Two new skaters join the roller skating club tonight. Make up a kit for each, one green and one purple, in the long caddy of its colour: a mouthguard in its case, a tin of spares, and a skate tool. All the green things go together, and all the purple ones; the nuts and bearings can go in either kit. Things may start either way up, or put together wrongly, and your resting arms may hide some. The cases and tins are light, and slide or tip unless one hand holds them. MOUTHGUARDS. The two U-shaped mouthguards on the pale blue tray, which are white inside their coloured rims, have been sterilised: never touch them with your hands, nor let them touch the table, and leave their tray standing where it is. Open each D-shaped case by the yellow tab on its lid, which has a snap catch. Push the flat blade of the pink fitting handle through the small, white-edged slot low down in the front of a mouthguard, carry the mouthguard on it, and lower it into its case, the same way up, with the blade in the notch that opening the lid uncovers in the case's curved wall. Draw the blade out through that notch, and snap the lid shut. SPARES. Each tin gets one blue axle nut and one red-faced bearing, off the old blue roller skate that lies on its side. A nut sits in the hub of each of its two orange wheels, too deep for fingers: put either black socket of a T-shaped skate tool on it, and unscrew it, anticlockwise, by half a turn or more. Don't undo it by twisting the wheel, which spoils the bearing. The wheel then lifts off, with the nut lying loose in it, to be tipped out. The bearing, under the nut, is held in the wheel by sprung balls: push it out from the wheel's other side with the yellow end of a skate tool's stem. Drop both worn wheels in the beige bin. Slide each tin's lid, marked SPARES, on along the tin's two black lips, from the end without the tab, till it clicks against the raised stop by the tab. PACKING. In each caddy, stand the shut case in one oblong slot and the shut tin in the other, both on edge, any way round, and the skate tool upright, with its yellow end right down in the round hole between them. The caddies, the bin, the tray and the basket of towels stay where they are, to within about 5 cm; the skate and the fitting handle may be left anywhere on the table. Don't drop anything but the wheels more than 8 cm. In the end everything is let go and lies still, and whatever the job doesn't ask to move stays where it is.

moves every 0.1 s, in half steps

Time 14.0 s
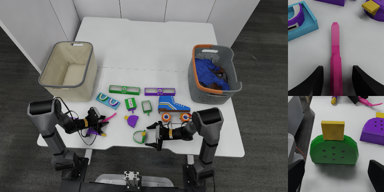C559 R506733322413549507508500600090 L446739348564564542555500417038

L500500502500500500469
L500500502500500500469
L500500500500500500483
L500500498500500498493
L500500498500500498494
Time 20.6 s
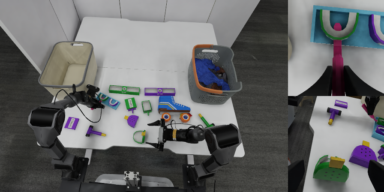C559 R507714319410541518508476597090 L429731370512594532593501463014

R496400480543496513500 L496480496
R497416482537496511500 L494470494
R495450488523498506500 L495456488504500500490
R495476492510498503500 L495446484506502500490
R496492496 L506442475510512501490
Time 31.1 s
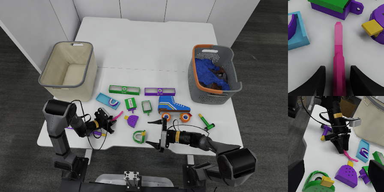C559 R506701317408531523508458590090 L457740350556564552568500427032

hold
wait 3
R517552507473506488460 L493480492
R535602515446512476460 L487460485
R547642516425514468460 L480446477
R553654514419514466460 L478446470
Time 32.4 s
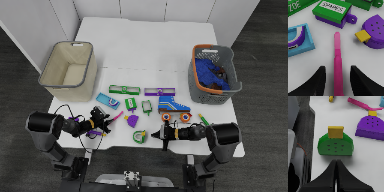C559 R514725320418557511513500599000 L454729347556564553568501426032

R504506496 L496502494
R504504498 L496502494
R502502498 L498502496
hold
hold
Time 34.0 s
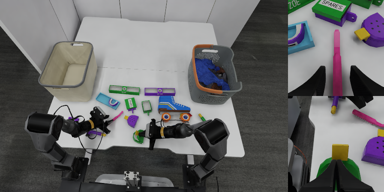C559 R495725321418557509510499599000 L453729346556565552568500427032

R447524512
R457530509
R476532506498504496500
R490530503497502492500
R500528500499502490500
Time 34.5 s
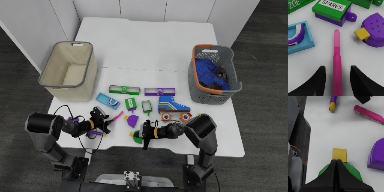C559 R489731322419559509512502599000 L453729346556565552568500427032

R506530498499502490500
R508532497499502488500
R512536495497502486500
R516546493495502482500
R521554490493502481500
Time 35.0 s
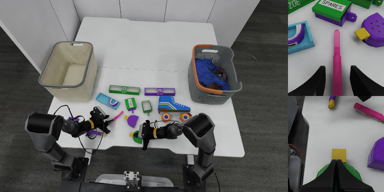C559 R488733322420559510512500599000 L453729346556565552568500427032

R523558488492502479500
R527562488492502477500
R529562486492502475500
R531562486490502475500
R531562486490502475500
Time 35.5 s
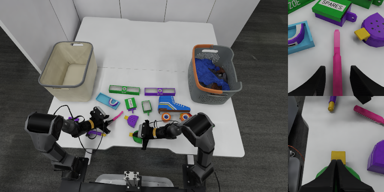C559 R487733323419558510512500599000 L453729346556565552568500427032

R533562485490504475500
R533562485490504473500
R535562485490502473500
R535562485490502473500
R535562485490502473500
R531548488492504477500 L510498493494492500510
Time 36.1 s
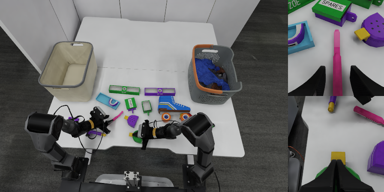C559 R487733323419558510512500599000 L454729346556565552568500427035

R527536488492504479500 L519498485486484499510
R519514491493502484500 L532496474471466494505
R512494493495502490500 L540494469461450491500
R502472496498502496500 L545492462446430482500
R492452501500500504500 L547490462436418475500
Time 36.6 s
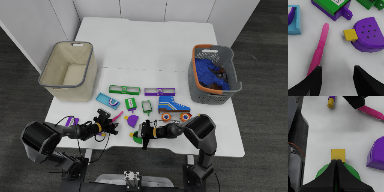C559 R489732322421561510513501599000 L461728340544575550585483450042

R486444501501500510500 L548488466429412467500
R482446503503500510500 L548488466427410463500
R512466503504510498500 L546490468425412462500
R540480503505518488500 L544490469423412462500
R586496499506532471500 L542490469421414462500
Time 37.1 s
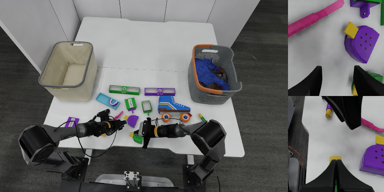C559 R491724323422561515517497599000 L469726334536587533586455524042

R618506497505544462500 L544490467421418464500
R636508498503552460500 L542492467417420464500
R640508497501554460500 L540494469415420466500
R620506499498546468500 L542494469413422466500
R600506496496538474500 L544492469411424467500
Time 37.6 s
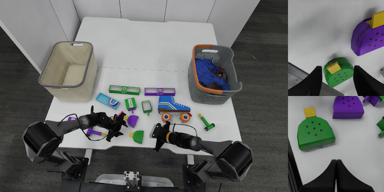C559 R517725323450578538545486588000 L476725328545589506543472586042

R560502497497524484500 L538492473423436470500
R532500498497514492500 L535490479436448475500
R512500497498508498500 L525492488461470483500
R506498498 L518494495479486490500
R504498498 L512496499492496495500
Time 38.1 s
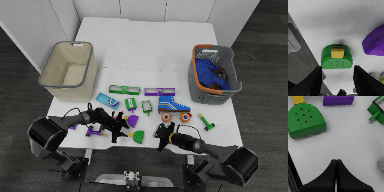C559 R522725323456580540550484585000 L480724324556583493515498599042

R504498496 L510498501496498496500
R504500496 L508498501
L508498501
L506498500
L504498500
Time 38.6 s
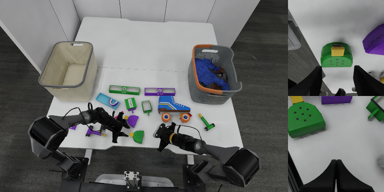C559 R523725323457581541552485584000 L480724324557582492514499599042

hold
hold
hold
hold
L506516500
L510530499
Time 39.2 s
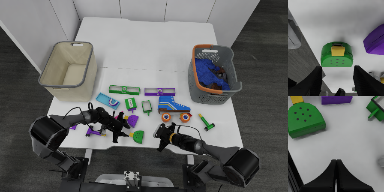C559 R522725323457581541552485584000 L481725324558581492514500599042

L516548501500502502500
L518562499
L516556497
L510546499
L504532498
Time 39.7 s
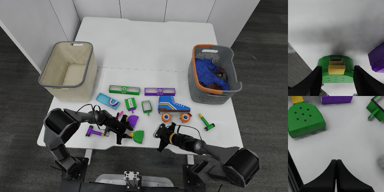C559 R522725323457581541552485584000 L485734325558581491514501599042

L500526496
L498516494
L495512492
L493508490500502502469
L493508492500502504469
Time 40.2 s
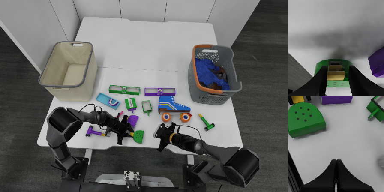C559 R522725323457581541552485584000 L486736325558581492514500599025

L493508490500502504482
L493508492500502504489
L493508492500502504489
L493508492500502504489
L493506492
L493506492
L493506492
L493506492
L494506494
L494506494
L494506494
L494506494
L494492494
L496480494
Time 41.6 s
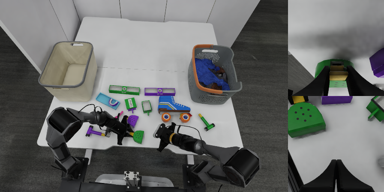C559 R522725323457581541552485584000 L485736324557582491515500599022

L500458506520514502490
L510436521542526499490
L517420543570540499490
L522412558590550501490
L516410577603556506490
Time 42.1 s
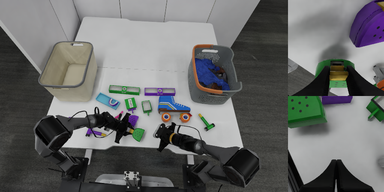C559 R522725323457581541552485584000 L486726328553584508539467586022

L509406588609556512490
L494406605610550522490
L481406616610544528490
L467418623601534536490
L459424627595528541490
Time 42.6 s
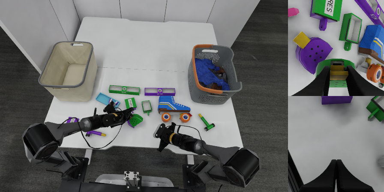C559 R522725323457581541552485584000 L483714347548575546572436529022

L446440628584518548490
L434452631576512552490
L431468624560504552490
L435474615550502548490
L444478603542502545490
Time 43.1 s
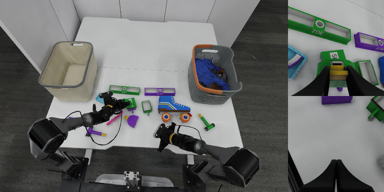C559 R522725323457581541552485584000 L469711368528564572592461498022

L449482594535500539490
L454484584529500534490
L458484579526500530490
L459484573524498526490
L461486569522498524490
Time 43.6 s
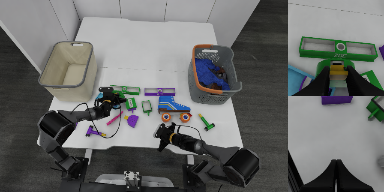C559 R522725323457581541552485584000 L460714381515559579599485493022

L465486565520498521490
L468484561517498519490
L474482554517498517490
L478480548517498513490
L485478537515498507490
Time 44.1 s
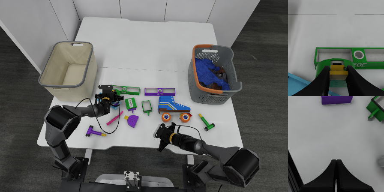C559 R522725323457581541552485584000 L454718388507556583600499492022

L492476531512498503490
L496474526510498499490
L498474524510498499490
L498472522510498497490
L498472522510498497490
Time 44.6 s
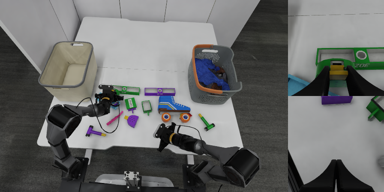C559 R522725323457581541552485584000 L454718388507556583600501492022

L498470522510498497490
L498472522510498497490
L497476518508498497490
L499482512506498500490
L500490506
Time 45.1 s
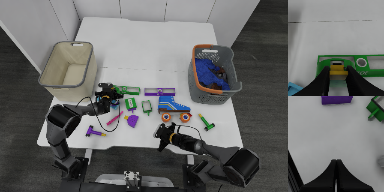C559 R522725323457581541552485584000 L454715391507552585600501492022

L500494502
hold
hold
hold
L501496512514500497490
L504492524528500494490
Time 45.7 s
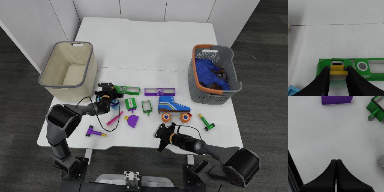C559 R522725323457581541552485584000 L454714393506548587600500493022

L505496536539500491490
L507506536543502491490
L506522522530502494490
L503530510516502497490
L502532502
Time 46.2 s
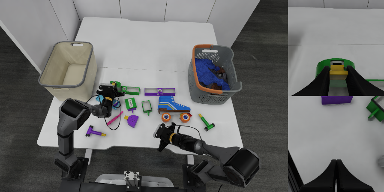C559 R522725323457581541552485584000 L455715399507527596600498493022

L502532498
L502528498
L502524498
L502518494
L503514492
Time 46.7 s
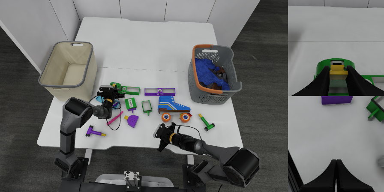C559 R522725323457581541552485584000 L455718399507527596600498493022

L503512486496502498490
L502514480
L503516482488502501490
L503514488482502501490
L504510500474502502490
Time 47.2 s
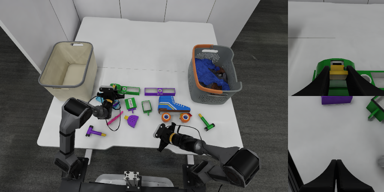C559 R522725323457581541552485584000 L455720397508532595600497493022

L503508508468502502490
L501510514464502503490
L499510514462502503490
L499518512468500502490
L501522510476502502490
